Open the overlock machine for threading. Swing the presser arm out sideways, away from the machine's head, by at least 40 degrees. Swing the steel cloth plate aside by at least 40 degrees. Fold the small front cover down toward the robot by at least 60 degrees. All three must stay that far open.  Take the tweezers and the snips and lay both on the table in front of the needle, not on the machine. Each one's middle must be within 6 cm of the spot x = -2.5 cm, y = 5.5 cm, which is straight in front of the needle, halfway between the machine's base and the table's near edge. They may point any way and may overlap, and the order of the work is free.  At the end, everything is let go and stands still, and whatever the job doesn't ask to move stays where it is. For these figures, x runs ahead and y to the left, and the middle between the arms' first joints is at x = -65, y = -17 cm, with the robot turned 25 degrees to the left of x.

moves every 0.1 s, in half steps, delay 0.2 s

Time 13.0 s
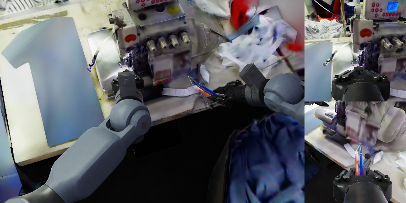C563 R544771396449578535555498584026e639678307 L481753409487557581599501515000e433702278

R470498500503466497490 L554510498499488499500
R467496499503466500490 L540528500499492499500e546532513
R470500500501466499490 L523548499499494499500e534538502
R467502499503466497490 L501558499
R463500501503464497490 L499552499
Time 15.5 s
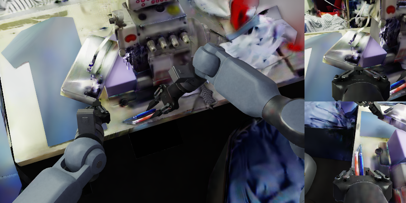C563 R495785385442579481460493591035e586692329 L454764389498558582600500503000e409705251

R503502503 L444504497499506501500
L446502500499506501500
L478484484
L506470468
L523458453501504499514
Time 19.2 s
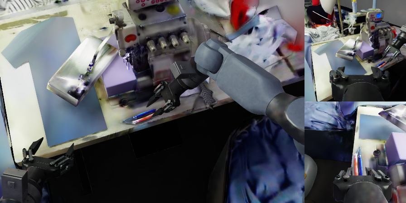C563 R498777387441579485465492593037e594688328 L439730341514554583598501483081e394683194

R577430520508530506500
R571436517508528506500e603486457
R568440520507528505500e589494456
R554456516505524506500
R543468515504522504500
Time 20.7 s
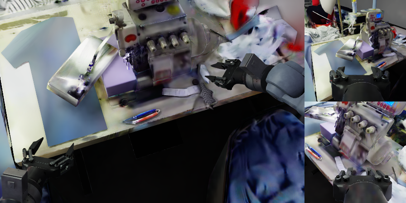C563 R546757412451567556556475579037e641683305 L439730341514554583598501483081e394683194

R538514534507532505500
R537514536505530503500
R533516540505526503500
R533514546505524503500
R531518547504522502500
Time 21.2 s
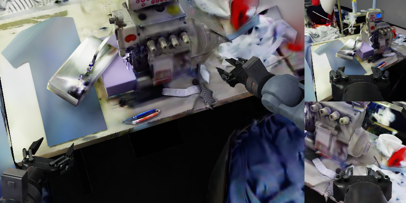C563 R556760422467562572577474558037e640687305 L439730341514554583598501483081e394683194

R527516551504518502500e478528514
R524518554503514503500e475528517
R525522555503512503500
R522520555503510500500
R518520554501508499500
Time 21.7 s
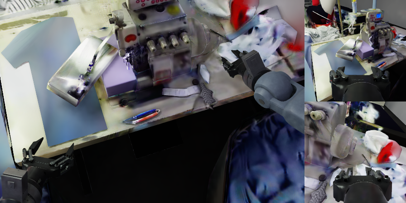C563 R562765435477559578585474545037e635692309 L439730341514554583598501483081e394683194

R514512533
R515510529500504500500
R512512532501504501500
R509512532503504500500
R510510520
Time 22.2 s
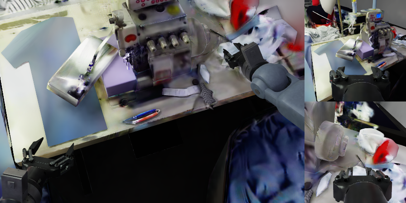C563 R565768444480558579588475541037e628695313 L439730341514554583598501483081e394683194

R507506517501504499500
R507506517
R503506516
R508504515
R508504515
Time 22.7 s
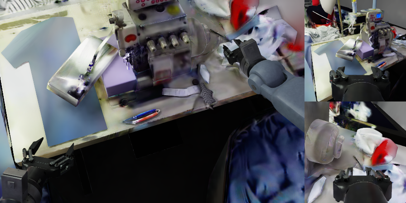C563 R566770449482558580588474539037e624697316 L439730341514554583598501483081e394683194

R506504516500502500500
R505504512
R502500506
R503498503
hold
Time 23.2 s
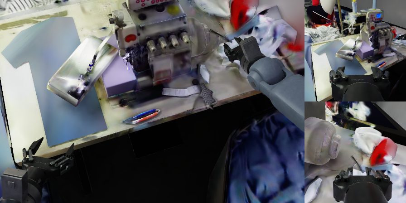C563 R567772452483558580589474538037e621698317 L439730341514554583598501483081e394683194

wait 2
R495508515502498496500
R490518528501496492500
R489524536501496489494
R495524542499496487494
R499528541499496487492
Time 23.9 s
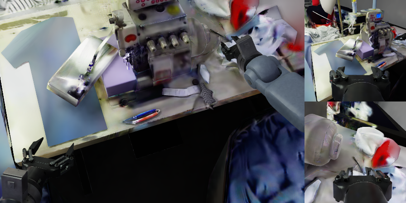C563 R564775456483558580586470541036e615699320 L439730341514554583598501483081e394683194

R503526543502498490495
R509528535
R513528526
R516528518
R516522515
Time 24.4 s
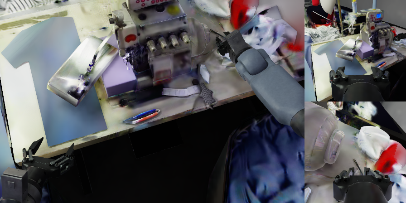C563 R561781465484559579583465543028e599703324 L439730341514554583598501483081e394683194

R515520508
R514516507
R511514504499502499487
R508512501497502497487
R509514498499500499476
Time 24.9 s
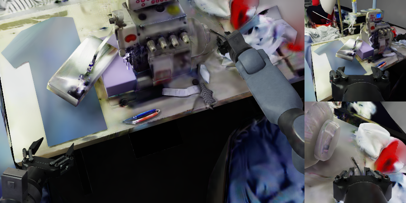C563 R563784468484558580583465543024e591706325 L439730341514554583598501483081e394683194

R509512498499500499482
R507512496499500499492
R504510496499500499494
R503494495499500499494
R503480495499500499494
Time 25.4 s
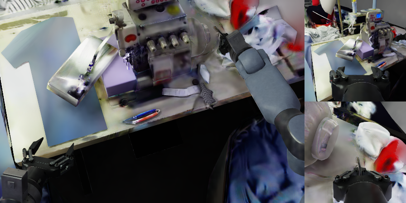C563 R563785468484558580583464542007e590706325 L439730341514554583598501483081e394683194

R500460497
R494444500
R492444499
R490450498
R493472498
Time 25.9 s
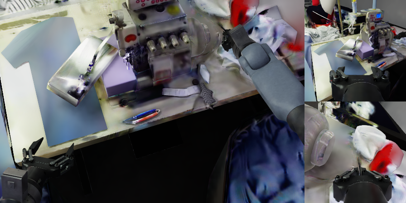C563 R565776468485559579583464542007e598701325 L439730341514554583598501483081e394683194

R496490501e504506496
Re500512497
R500504497
hold
hold
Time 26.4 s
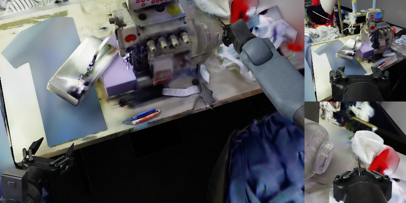C563 R564772468485559579583464543007e602699325 L439730341514554583598501483081e394683194

hold
hold
R507488481500496500494
R508474461497490500494
R509460444499484501494
R498450435500478503494
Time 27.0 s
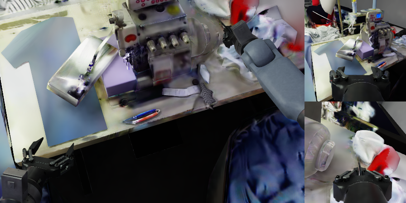C563 R567770464483560578582464545007e608697323 L439730341514554583598501483081e394683194

R496462435499478501494
R492470443499482501494
R489482443499484501494
R492488443499482501494
R492494440497482500494
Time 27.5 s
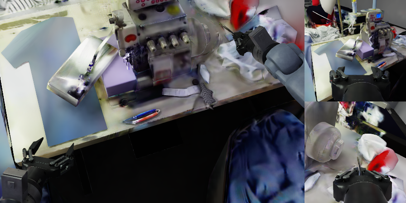C563 R568761449471561574574466558007e628691314 L439730341514554583598501483081e394683194

R494496442497484500494
R491498441499482501494e537502467
R492500443499482501494e536504465
R491502441497482503494
R485500441497480503494
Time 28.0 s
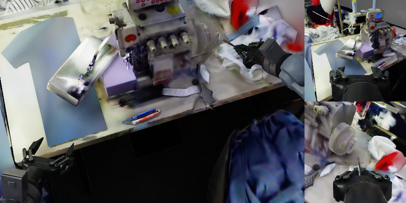C563 R568761434460562567564467569007e638688306 L439730341514554583598501483081e394683194

R481500445499478501494
R477504443499476501494
R469506447496472501494
R466508453496470501494
R461504465497472503494
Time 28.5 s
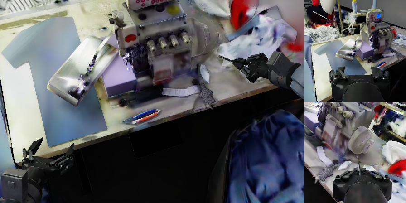C563 R562762419445563555548470583007e643687302 L439730341514554583598501483081e394683194

R459504469496470501494
R455504473497470500494
R456504480499472501494e473520524
R452508479497470503494e467522526
R453508480497470503494
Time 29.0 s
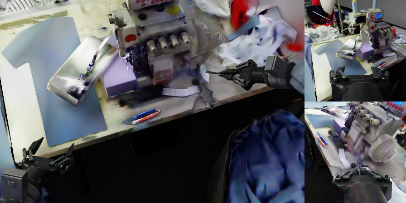C563 R550763410431564535523473594007e639688305 L439730341514554583598501483081e394683194

R454508482497472500494
R454508484497474500494
R453508486499476501494
R456510486499480501494
R453510486497482500494
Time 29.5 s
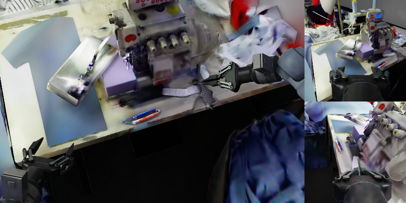C563 R536765403423563513498476597007e629692313 L439730341514554583598501483081e394683194

R450512486497484500494
R450512488499486501494e458522519
R451514490499488501494e461524516
R448514490499492501494
R448514490500494500494
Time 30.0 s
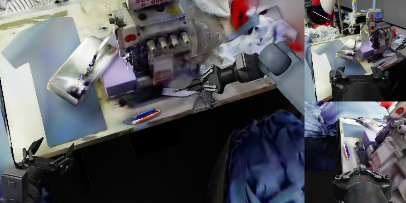C563 R523768399422563501484478596007e619696319 L439730341514554583598501483081e394683194

R450516491500494500494
R448518490
R448518490500496500494
R448518490500494500494
R447518491500494500494
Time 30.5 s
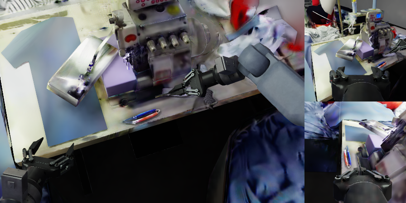C563 R511772397422562498480478596007e610699322 L439730341514554583598501483081e394683194

R450518491
R452522491499496499494
R460526490e460526503
R475520496e475522498
R483518496
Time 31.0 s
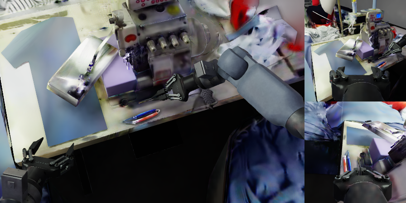C563 R496777394422563493475479594007e600702324 L439730341514554583598501483081e394683194

R486520499
R483520496
R489516496
R494510500
R497512500
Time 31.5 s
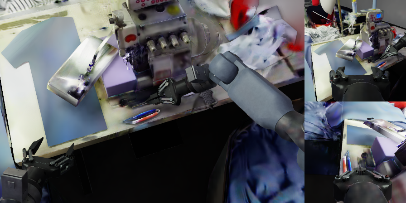C563 R492781393422562494475479595007e596706324 L439730341514554583598501483081e394683194

R497514500
R497518497
R497516500
R499510499500500500514
R500504500500500500514
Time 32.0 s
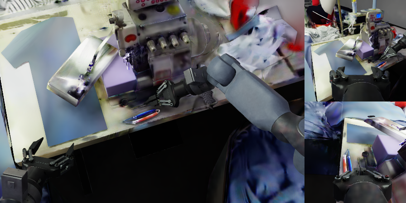C563 R491784393422562494475479595007e594707324 L439730341514554583598501483081e394683194

R500502500500500500511
hold
hold
hold
hold
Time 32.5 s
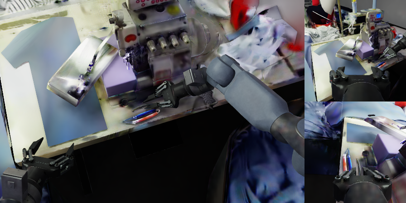C563 R491785393422562494476479595019e595707324 L439730341514554583598501483081e394683194

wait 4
R506478500
R513456499499502501500
R517442504497516503500
R517444504497530503500
R512452492497532503500
R507460486494530502500
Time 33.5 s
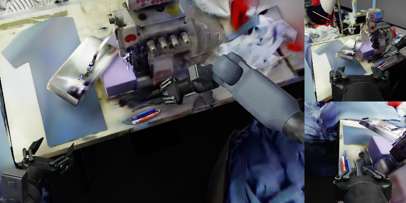C563 R496776396422562504489481598019e604704322 L439730341514554583598501483081e394683194

R506466489493530504507
R510468496496532504507
R513474499494532502511
R509476498494532502508e531518475
R510478502494532502512e527520476
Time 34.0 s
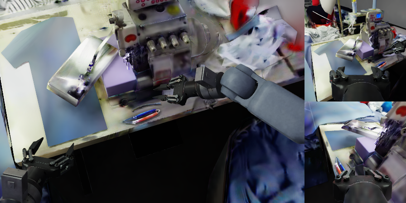C563 R501769397425562525521486597027e620704316 L439730341514554583598501483081e394683194

R510478499494532502509
R513478502496534501513
R510478502494532502509
R510480502494532502512
R514478507494534502508
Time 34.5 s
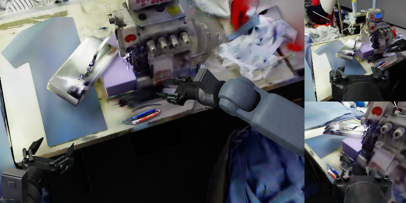C563 R505764399436563545551491585046e625707311 L439730341514554583598501483081e394683194

R510478502494532502512e500496503
R510478505497532503509e494490508
R511476509499532501513
R508480509494534502509
R502482509494534502512
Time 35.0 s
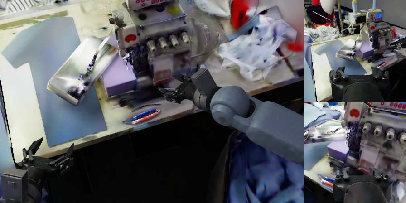C563 R510759403453564561577495564063e623709312 L439730341514554583598501483081e394683194

R501482513494532502508e466492525
R495486512496524501510e471474528
R497486518500518500506
R495492515499516501500
R496496511497512500500e479482519
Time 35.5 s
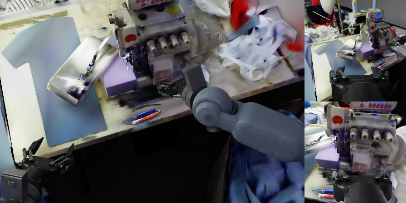C563 R511756406469566568591499542079e616709316 L439730341514554583598501483081e394683194

R496492511499510501500e483472520
R499490514500512500500
R498496507500506500500
R496498501
hold
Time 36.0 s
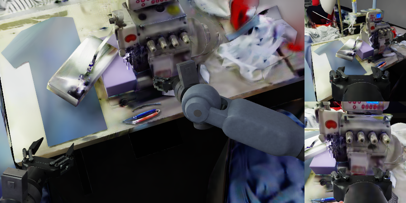C563 R510755408475567570594500533079e611707319 L439730341514554583598501483081e394683194

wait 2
R496510514
R491522526
R491532532
R492536536e475488514
R494534535e475484514
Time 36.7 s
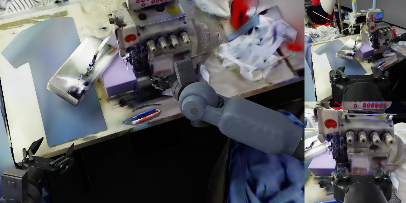C563 R508759412475567570594500534079e608707320 L439730341514554583598501483081e394683194

R495528534
R494520527
R496518520
R498508510500502500472
R500502503499502499472e497490505
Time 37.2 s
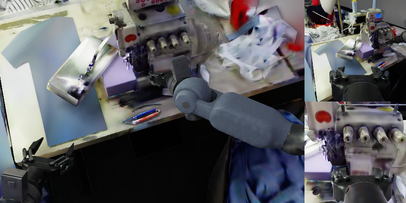C563 R506765419475567570594500533079e604707322 L439730341514554583598501483081e394683194

R499500499500500500481e498488504
R503500500500500500486
R500500500500500500486
R500500500500500500486
R505498490
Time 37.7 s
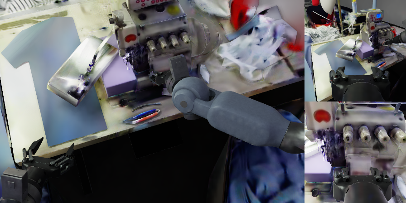C563 R506766420476567570594500533066e603705323 L439730341514554583598501483081e394683194

R508498482
R509498476
R509500476
R510502475
R510504475
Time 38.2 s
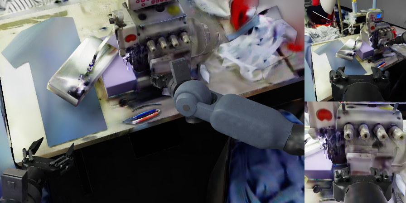C563 R507765416476567570594500533066e605705322 L439730341514554583598501483081e394683194

R505504485500500500514e510490499
R502502493500500500512e503488503
R501500499500500500509
hold
hold
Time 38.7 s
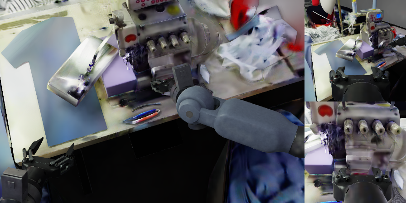C563 R509766413476567570594500533077e608704321 L439730341514554583598501483081e394683194

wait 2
R500478500
R499456501
R497426505
R497412505
R493432517500500500469
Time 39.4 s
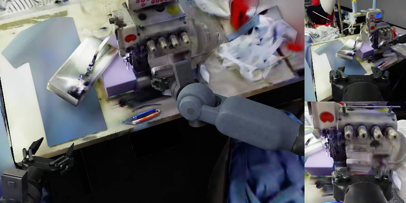C563 R509759413476568569594500533077e608702322 L439730341514554583598501483081e394683194

R489460523500500500469
R495502512500500500467
R501524499500500500483e501490501
R508532479500500500488e514492498
R515524468500500500494
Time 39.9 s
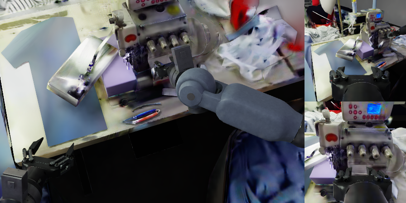C563 R507750416475567570594500533040e607698323 L439730341514554583598501483081e394683194

R514524456
R514526453
R508520466
R504516475
R506516476
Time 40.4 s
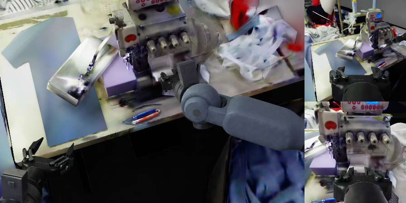C563 R511755408476567570594500533031e612698321 L439730341514554583598501483081e394683194

R506518476
R504514483
R504512486
R505512488
R504514486
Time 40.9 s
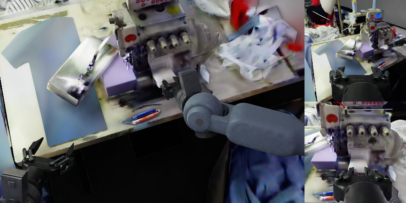C563 R512758403475567570594501533031e615699320 L439730341514554583598501483081e394683194

R504514486
R504512489
R502508493
R502506496
R501504499
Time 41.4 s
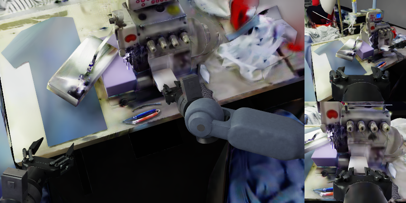C563 R513760401475567570594501533031e616700319 L439730341514554583598501483081e394683194

R501504499
R501504499
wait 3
R502478496
R505454493
R513422475507498502518
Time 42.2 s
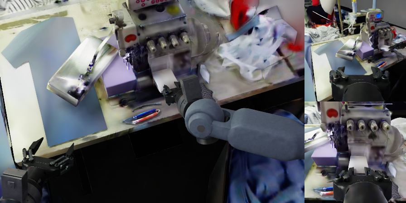C563 R513760400476568569594500533031e618699318 L439730341514554583598501483081e394683194

R524408458511496504518
R528410441510492505534
R529410437511492506525
R524428449510494505526
R515446457508494503515e537492473
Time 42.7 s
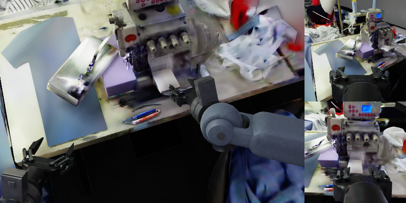C563 R521740390473562573594499535067e628694314 L439730341514554583598501483081e394683194

R507470478504496502508e518500484
R501490492
hold
R497498500
R497498500
